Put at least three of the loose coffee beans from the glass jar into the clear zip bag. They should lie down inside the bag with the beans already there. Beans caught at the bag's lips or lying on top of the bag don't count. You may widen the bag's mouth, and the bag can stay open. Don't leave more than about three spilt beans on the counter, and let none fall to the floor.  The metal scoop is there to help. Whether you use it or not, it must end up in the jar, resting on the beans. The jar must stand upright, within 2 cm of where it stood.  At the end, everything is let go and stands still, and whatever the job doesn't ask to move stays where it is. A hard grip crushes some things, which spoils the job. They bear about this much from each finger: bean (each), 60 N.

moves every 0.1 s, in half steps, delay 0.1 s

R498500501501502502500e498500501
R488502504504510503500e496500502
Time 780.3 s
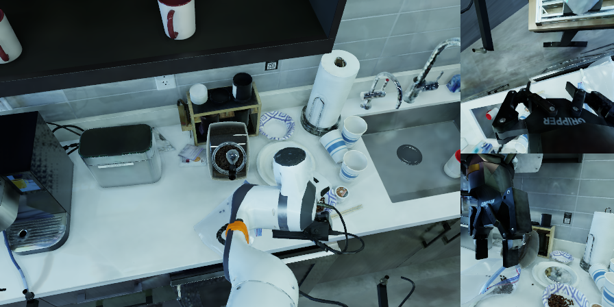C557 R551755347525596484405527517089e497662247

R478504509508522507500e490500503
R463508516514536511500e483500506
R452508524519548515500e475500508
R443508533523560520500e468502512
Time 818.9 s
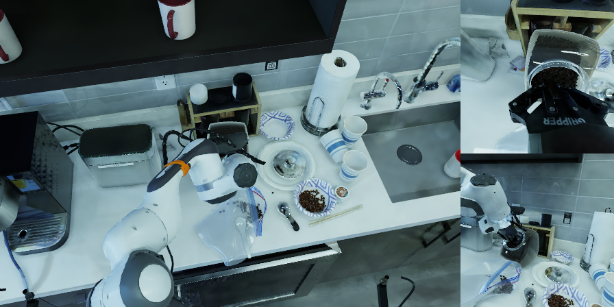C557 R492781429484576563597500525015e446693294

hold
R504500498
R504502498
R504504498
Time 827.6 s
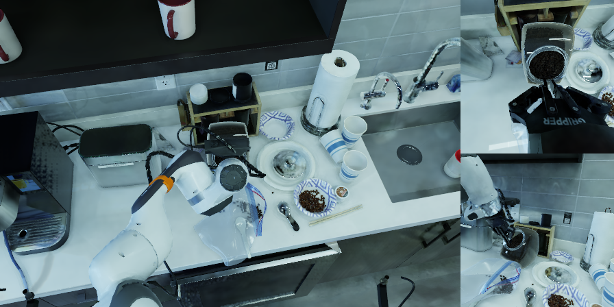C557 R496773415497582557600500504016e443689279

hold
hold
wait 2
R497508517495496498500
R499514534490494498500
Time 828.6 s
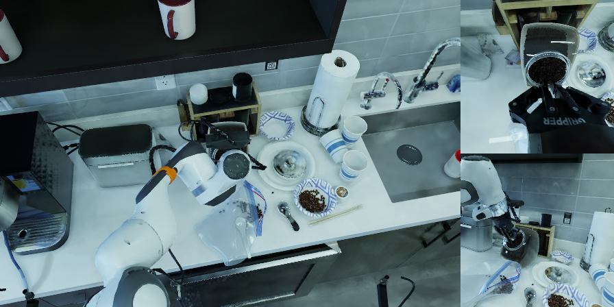C557 R496775420495585553600500509016e445690286

R493538526
R492532515
R493526508
R496524504
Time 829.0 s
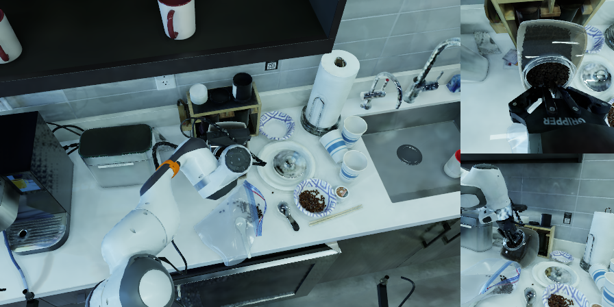C557 R496779424494586551600501510016e446691292

R498522505
R499522507
R501520506
R502518508
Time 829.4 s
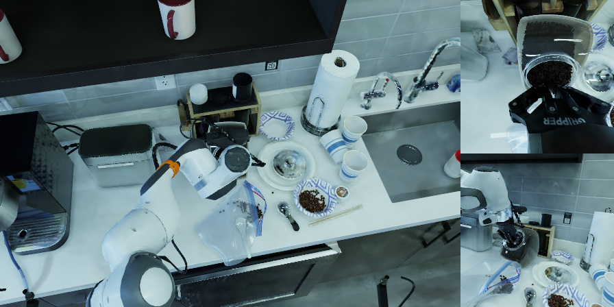C557 R496781424494587550599501510016e446692293

R501516506
R501514506
R500514504
R501512506505502497500
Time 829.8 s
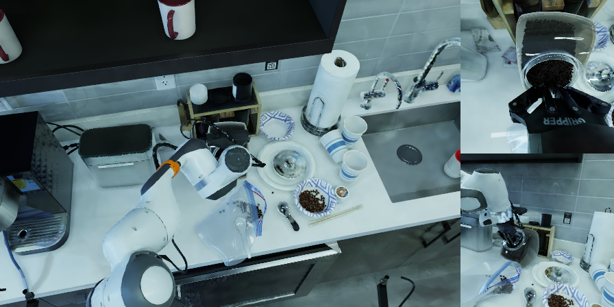C557 R496782424494587549599502510016e446692293

R501512506505502497500
R503510505504502496500
R504510504504502496500
R506510504504502496500
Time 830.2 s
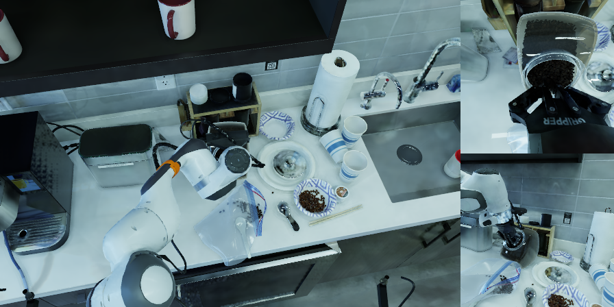C557 R495783424493586550599502510016e446692293

R505508502
R506506499
R505502497
R504500498
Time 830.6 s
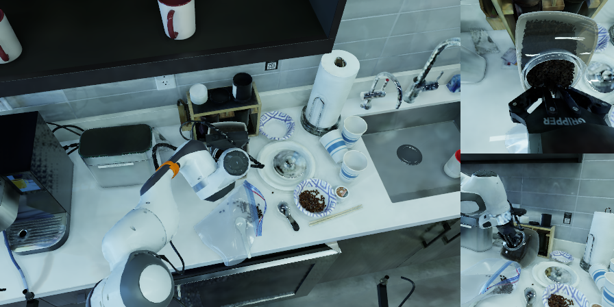C557 R496784425495586552600501509016e446693293

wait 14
R499502498
R499504498
R497506499
R497508499
R497508499
R497508499
R497508499
R497508499
R497508499
R497508499
R497508499
R497508499
R497508499497500499484
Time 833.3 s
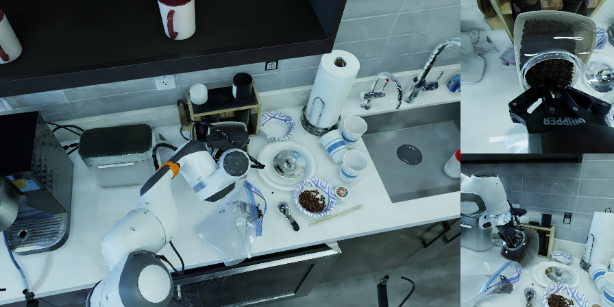C557 R496784425495585552600500509016e445693293

R497508499497500499484
R497508499497500499487
R502508499497500499495
R502508499497500499495
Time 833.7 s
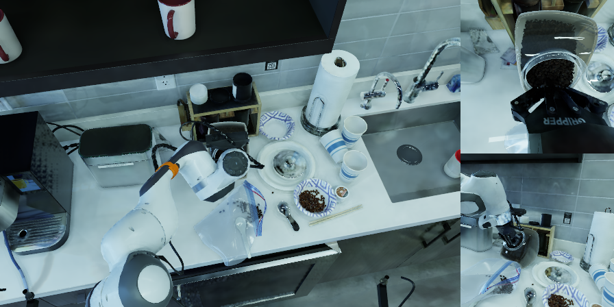C557 R496784425495585552600500509006e445693293

R502508499497500499495
R502508499
R502508499
R502508499
R502508499
R502508499
R502508499
R502508499
R502508499
R502508499
R502508499
R502508499
R502508499
R501500497
R501490497
R501484497
R500476496
R501458488
R500442482
R499430467499492503495
R498426452497482504495
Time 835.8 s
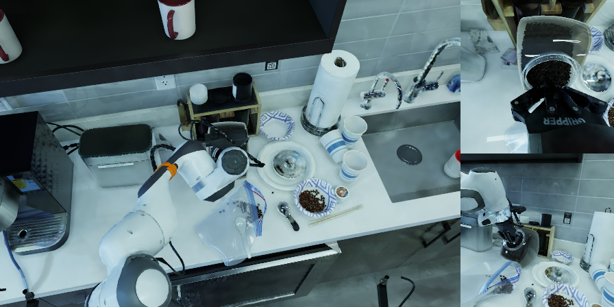C557 R496780424497585552599498510006e445692291

R499440440496462506495
R499456431496444506495
R509478430496426509495
R519494432494416510495
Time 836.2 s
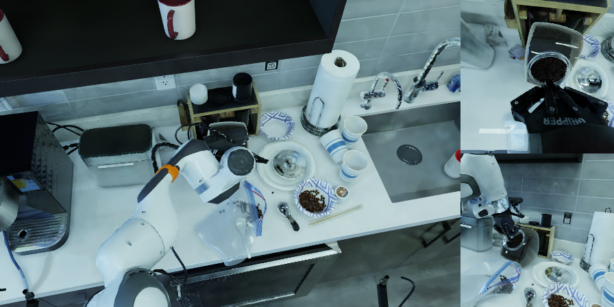C557 R497772417491586550596495527006e447688285

R539508435495410512495
R554512443496408513495
R571516450496406513495
R581514457498406514495
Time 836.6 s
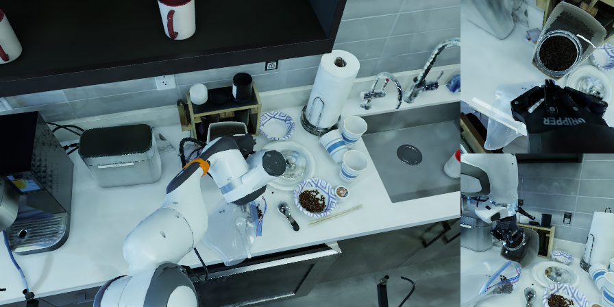C557 R504775406473589538576496565006e460678288

R582508467501406515495
R580502473503404514495
R574498478505410513495
R571498480505418511495
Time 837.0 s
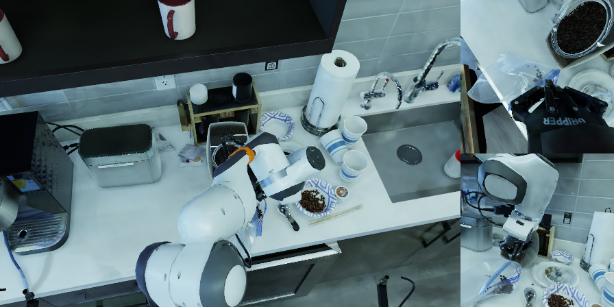C557 R517782398457588518540501592006e479673299

R554506486504434507495
R539516489501446502495
R518526495499464498495
R504536500498476496495
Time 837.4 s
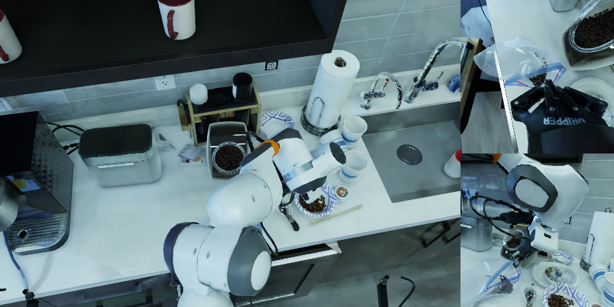C557 R524786394449586506510499599006e489674308

R496538504498484496495
R494536510499490498495
R496530513
R499528516
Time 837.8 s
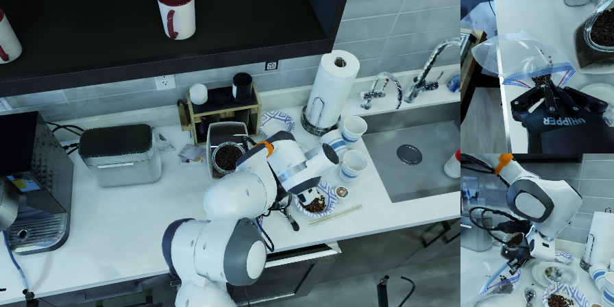C557 R521793393449586500502502600006e487678312

R499526516
R499526516
R504514516
R507504514505500497495
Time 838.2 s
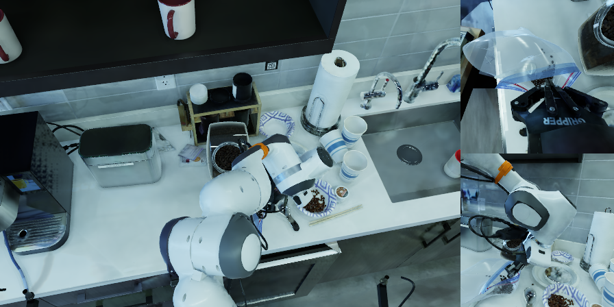C557 R519799393449586498502503600006e485681315

R513492516506500499495
R513486516506500499495
R512484514506500499495
R512484514506500499495
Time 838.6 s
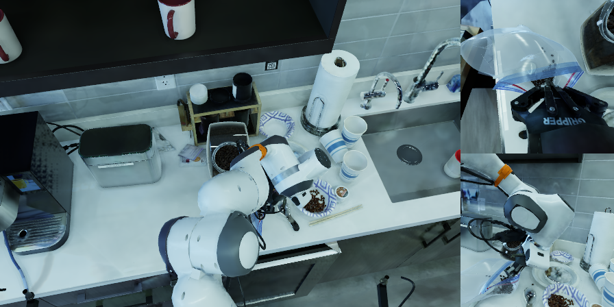C557 R519801393450587498502503600006e485681315

R509484513505498502495
R505484511
R501484511
R496488506
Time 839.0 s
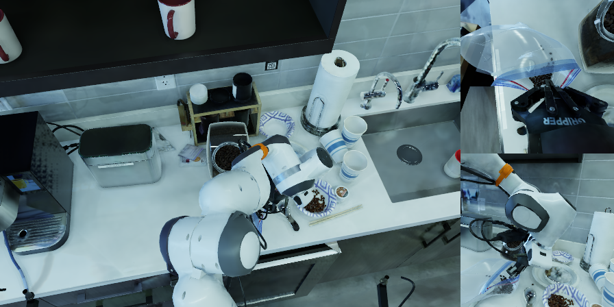C557 R521800394451587500502501600006e485681315

R492492502
R493498499
R496500496
R497502495
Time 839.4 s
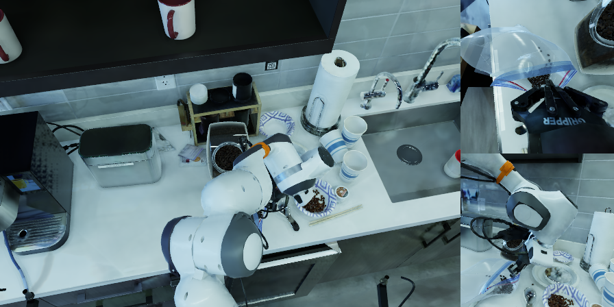C557 R520799395450587501501499600006e486681315

R500502496
R500502496
R502502495
R503502496
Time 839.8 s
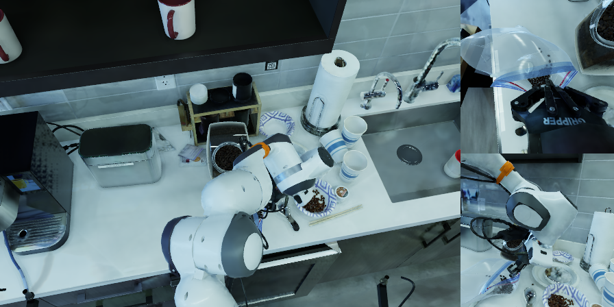C557 R520799395449586501501500600006e486681315

hold
hold
hold
R502502499499500498514
R502502499499500498510
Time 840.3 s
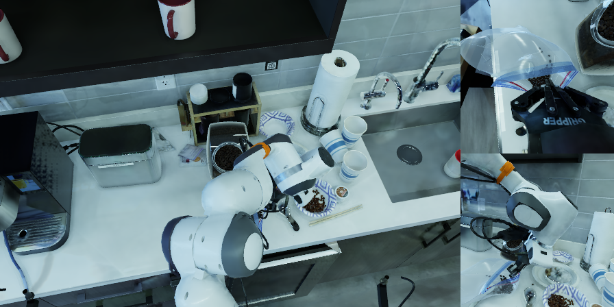C557 R520799395449586500501500600006e486681315

R502500499499500498509
hold
hold
hold
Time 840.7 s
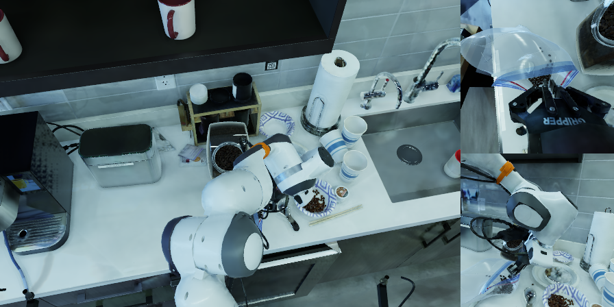C557 R520799394449586500501500600015e486681315

hold
hold
hold
hold
